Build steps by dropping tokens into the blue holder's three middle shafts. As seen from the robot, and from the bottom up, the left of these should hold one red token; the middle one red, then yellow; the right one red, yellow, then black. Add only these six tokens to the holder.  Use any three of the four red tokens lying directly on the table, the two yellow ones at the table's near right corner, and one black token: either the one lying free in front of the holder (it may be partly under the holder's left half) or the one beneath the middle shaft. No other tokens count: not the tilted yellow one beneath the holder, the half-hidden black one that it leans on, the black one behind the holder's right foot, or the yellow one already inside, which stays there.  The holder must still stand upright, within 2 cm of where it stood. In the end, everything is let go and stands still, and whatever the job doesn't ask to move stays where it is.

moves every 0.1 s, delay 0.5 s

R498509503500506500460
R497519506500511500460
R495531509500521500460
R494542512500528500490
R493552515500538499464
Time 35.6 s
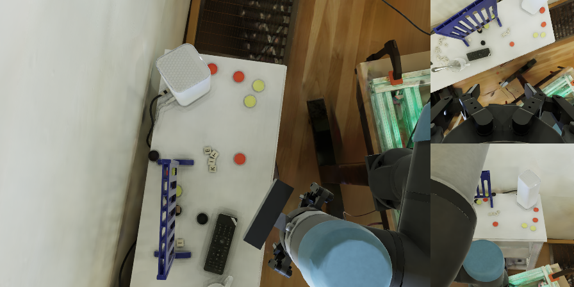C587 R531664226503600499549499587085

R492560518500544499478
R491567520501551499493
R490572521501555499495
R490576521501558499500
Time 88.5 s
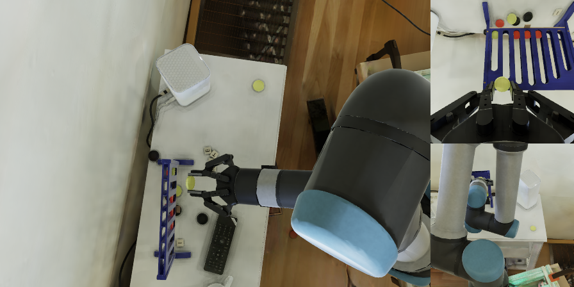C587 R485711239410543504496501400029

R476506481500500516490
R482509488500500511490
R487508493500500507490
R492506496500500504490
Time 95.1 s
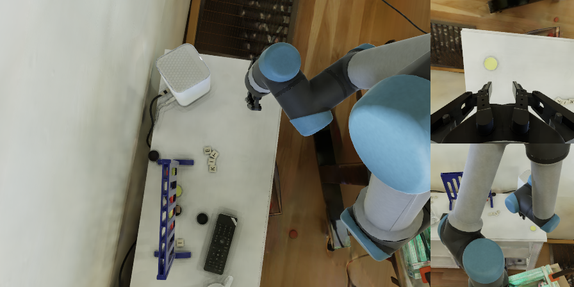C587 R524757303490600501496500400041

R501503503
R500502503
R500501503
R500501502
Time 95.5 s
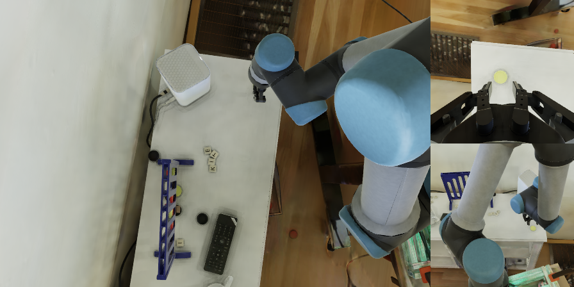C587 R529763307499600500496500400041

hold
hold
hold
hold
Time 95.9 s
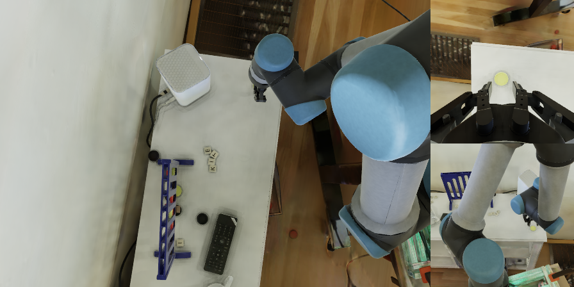C587 R529764308500600500496500400041

hold
R500502500
R501506500
R501509500
R502512499
R502513499
R502513499
R502512499
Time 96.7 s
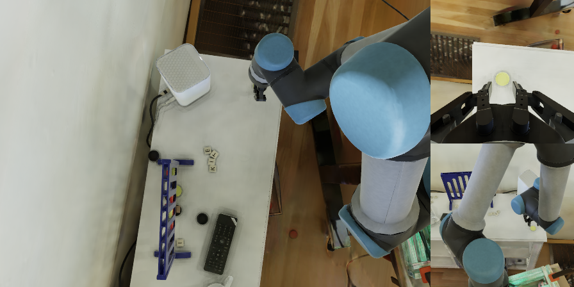C587 R529764308500600500496500400041

R501510499
R501508499
R501506499
R500504500
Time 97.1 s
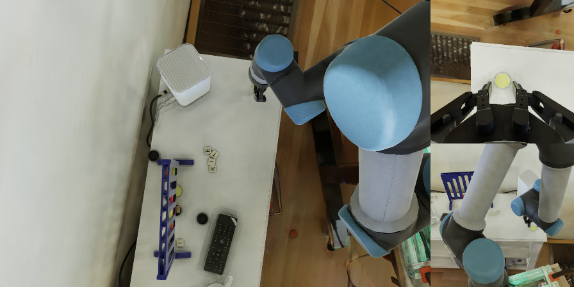C587 R530767308500600501496500400041

R500502500
hold
hold
R500500500499500500491
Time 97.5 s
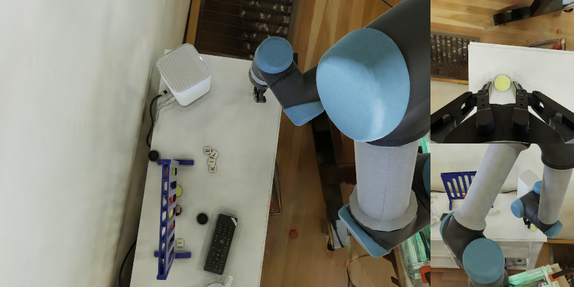C587 R530769308500600500496500400041

R500500500499500500491
R500500500499500500491
hold
R500499499500500500495
hold
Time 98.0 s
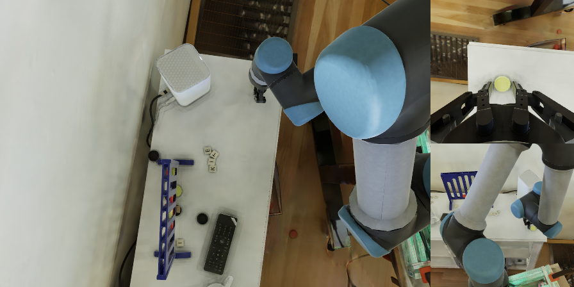C587 R530770308500600500496500400041

hold
R496491496501500504469
R492483493501500507469
R482473484501500513470
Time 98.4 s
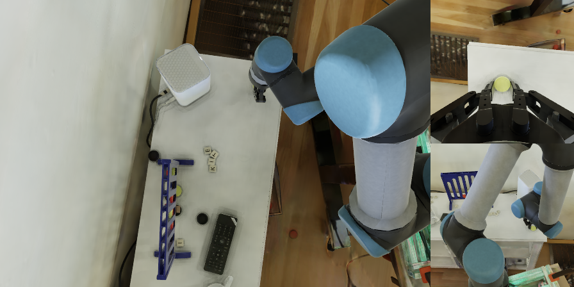C587 R530770308500600500496500400031

R474466476501500517490
R463459465501500522471
R455454455501500526471
R449449447501499529471
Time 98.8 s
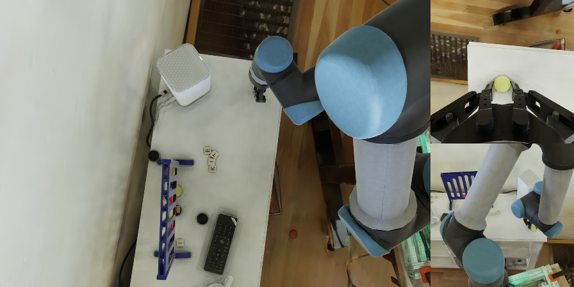C587 R530769308499600500496500400031

R446445441501499531490
R446441437501499532490
R447438434501499532490
R450436433501500533490
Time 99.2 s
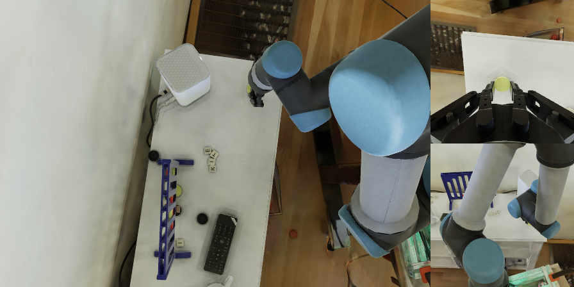C587 R523761302484599501496500400030

R453434432501500533490
R456433431501500534490
R459432431501499534490
R462431431500499535490
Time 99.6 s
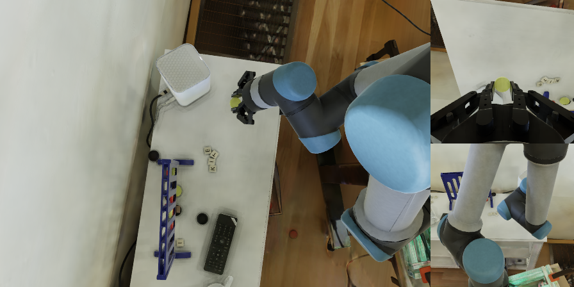C587 R511749290462593502497500400030

R465432430500499535490
R468433430500499536490
R470434429500499537490
R472439431500499537490
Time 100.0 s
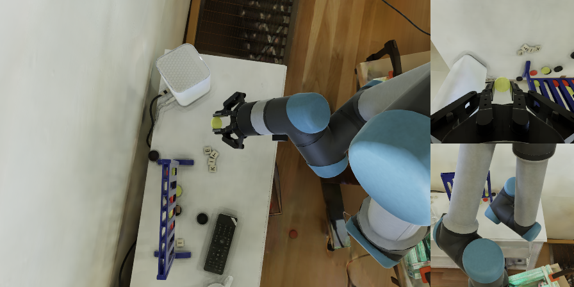C587 R499734275438579503496501400030

R473444432500499538490
R474455437500499536490
R475465441500500535490
R475480449500500531490
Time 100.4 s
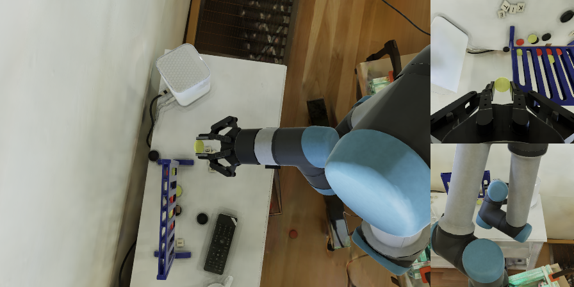C587 R490718259418557503496501400030

R474491455500500528490
R477502466500500522490
R479508475500500517490
R485510484500500511490
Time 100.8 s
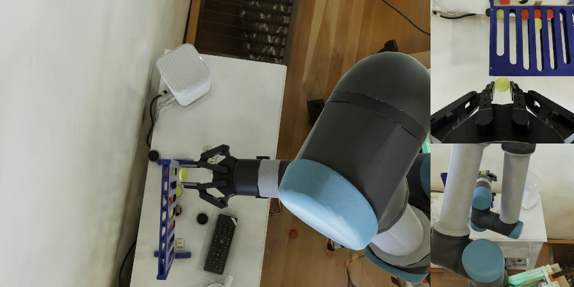C587 R482704243405530503497501400030

R489509491500500507490
R494507495500500504490
R497504497
R498503498
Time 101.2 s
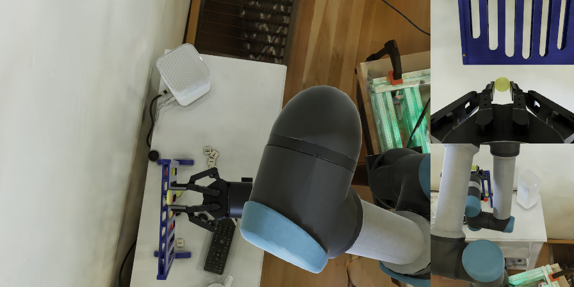C587 R476700233400507503497500400030

R499502499
hold
hold
R501503500
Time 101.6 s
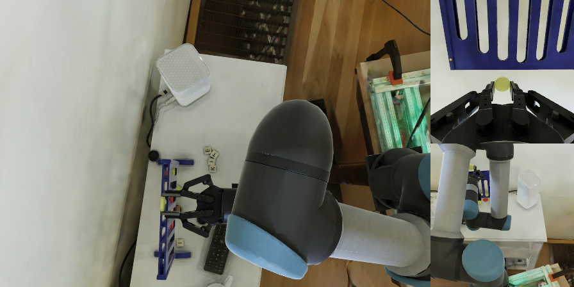C587 R473702230400499503497500400030

R501505500
R501507500
R501509500
R501509500
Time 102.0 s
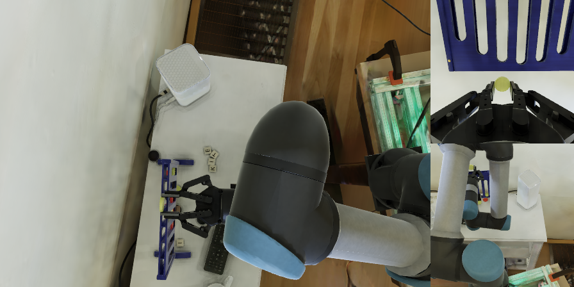C587 R472703230400498503497500400030

R501509500
R500508500
R500507500
R500505500
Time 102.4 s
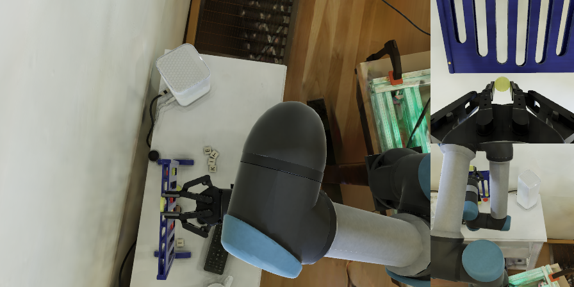C587 R473704230400498503497500400030

R500504500
R500503500
hold
hold
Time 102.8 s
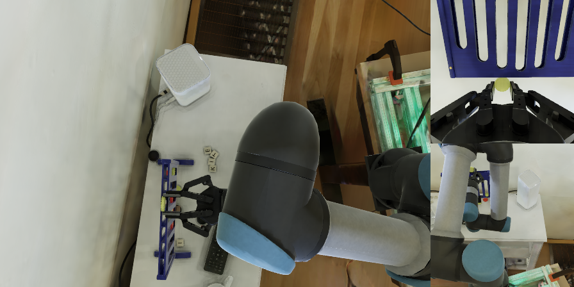C587 R473706230400498503497500400030

hold
R500499500500500500514
R500499500500500500511
R500499500500500500511
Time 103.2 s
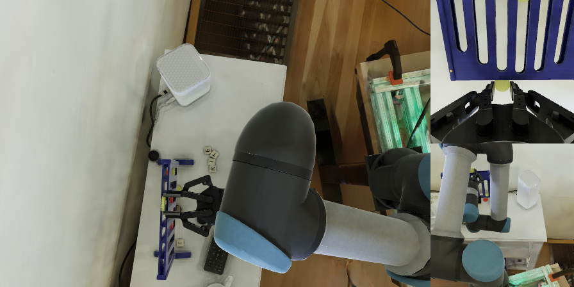C587 R473707229400498503497500400030

R500499500500500500511
R500499500500500500511
hold
hold
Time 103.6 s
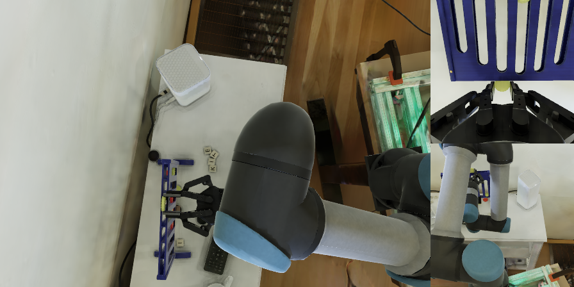C587 R473707229400498503497500400030

hold
hold
hold
hold
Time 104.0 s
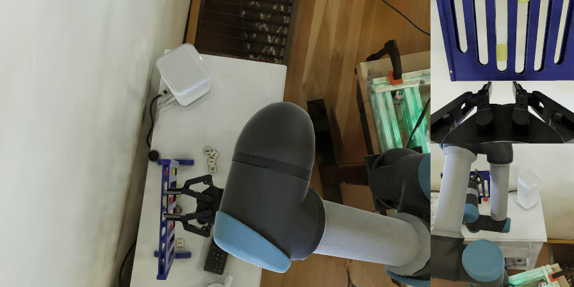C587 R473707229400498503497500400041

hold
R504496500
R507492500
R513492499500500495500
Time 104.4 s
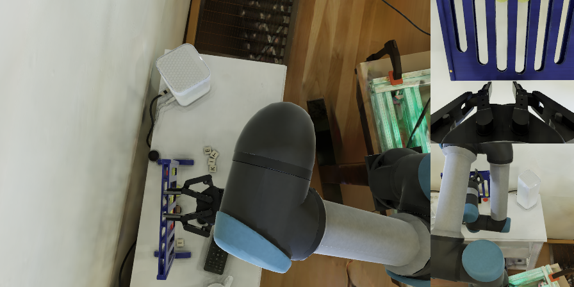C587 R473707229400498503497500400041

R518493499500500491500
R522500497499500484500
R524507496499500480500
R524518493499500475500
R523526492499500471500
R521537490499500467500
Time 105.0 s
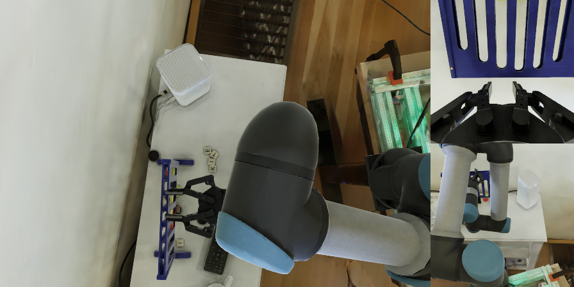C587 R474706229400500503497500400041

R519545488499500464500
R516553486499500461500
R514560484499499458500
R512564483499499455500
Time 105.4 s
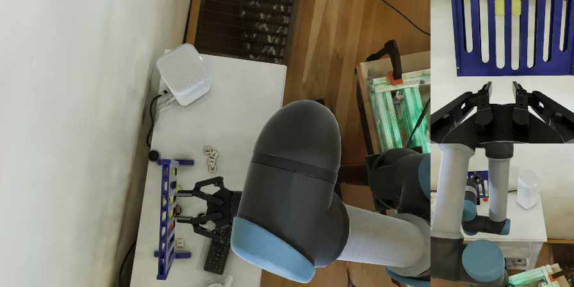C587 R479707228401515503497500400041

R510566482499499453500
R508566482499499452500
R507564481499500452500
R506561482499500453500
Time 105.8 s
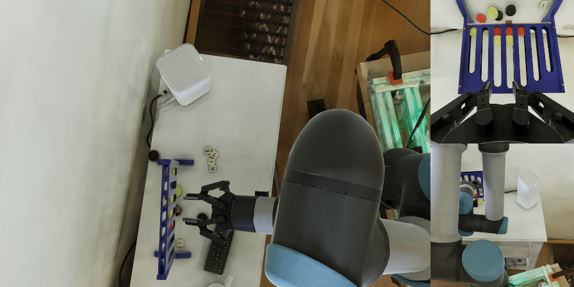C587 R484717226410543503496499400041

R505557482499500455500
R505552483500500458500
R505548485500500460500
R505544487500500465500
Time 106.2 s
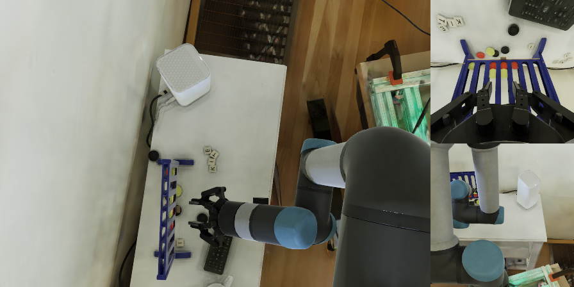C587 R486733221433574502497499400041

R505543488499500468500
R504538491499500475500
R503534493499500481500
R502526496500500488500
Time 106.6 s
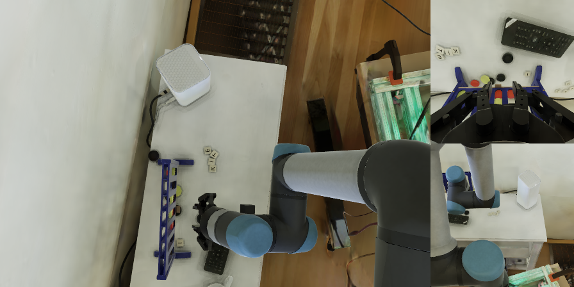C587 R487748217465594501497500400041

R501519497500500493500
R500513499500500496500
R499508499
R499505500
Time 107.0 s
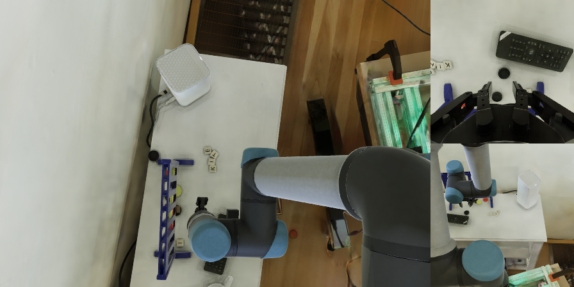C587 R489758214491600500497500400041

R498503500
R499502500
R499502500
hold
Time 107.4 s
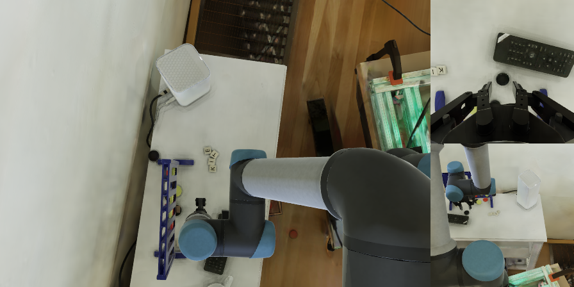C587 R489763214499600500497500400041

hold
hold
R500503500
R500506499
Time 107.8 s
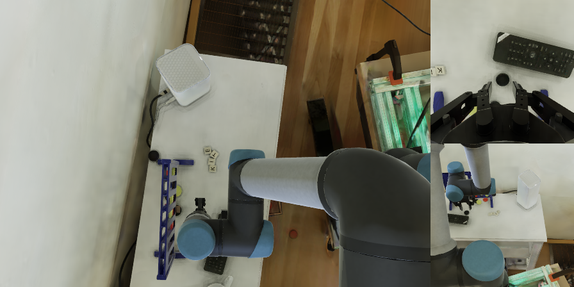C587 R489764214500600500497500400041

R500509499
R500512499
R501513499
R501513499
R500511500
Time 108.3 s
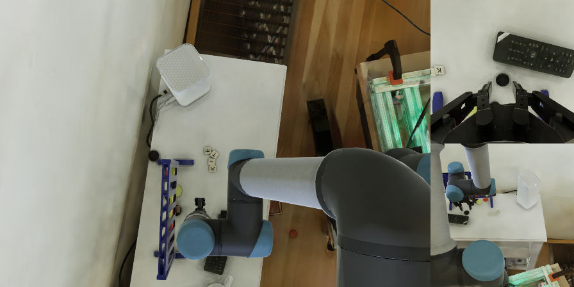C587 R489764214500600500497500400041

R500509500
R500507500
R500505500
R500503500
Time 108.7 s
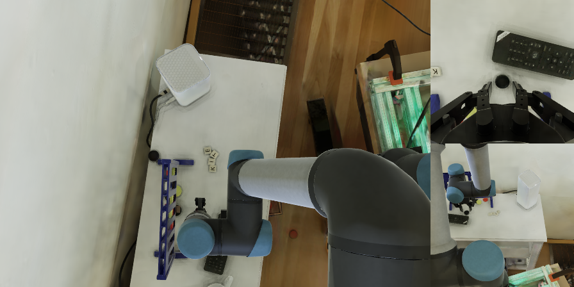C587 R489767213500600500497500400041

hold
hold
hold
hold
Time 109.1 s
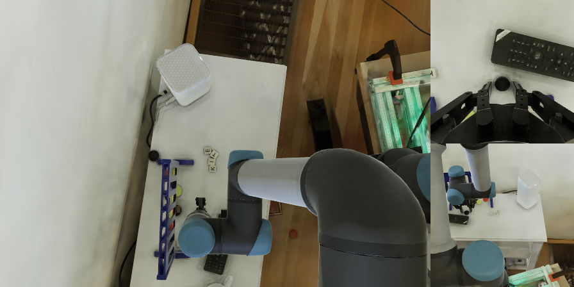C587 R489769213500600500497500400041

R500499500500500500490
R500499500500500500490
R500499500500500500490
hold
R500499500500500500495
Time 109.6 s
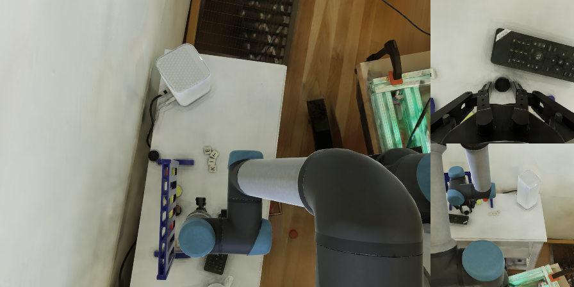C587 R489770213500600500497500400041

hold
hold
R499490500500500504470
R498482501500500508470
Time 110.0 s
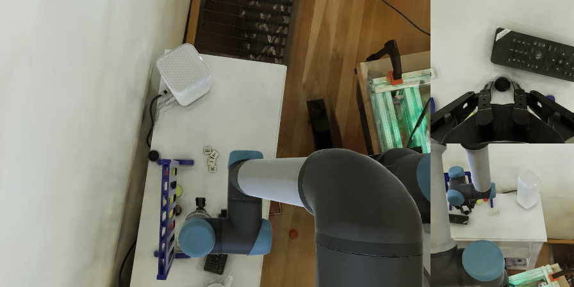C587 R489770213500600500497500400033

R496471503500500515470
R495463506501500520490
R494454509501500526472
R493448512501500530471
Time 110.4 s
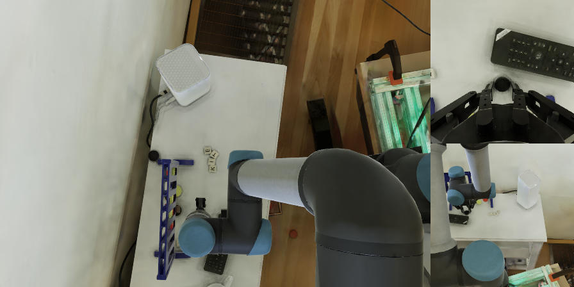C587 R489770213500600500497500400031

R493440515501500535471
R493434517501500538490
R494428518501500541490
R495424519502500542490
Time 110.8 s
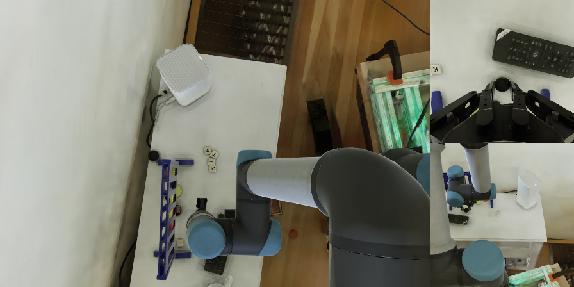C587 R488764214490599500497500400029

R496421519502500543490
R497419519502500543490
R497420519502500543490
R498422518502500542490
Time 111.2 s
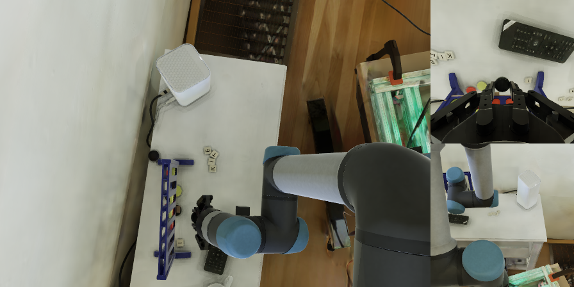C587 R486751217463593501497500400029

R497428517502500540490
R496433515502500538490
R493442514502500536490
R491450512501500534490
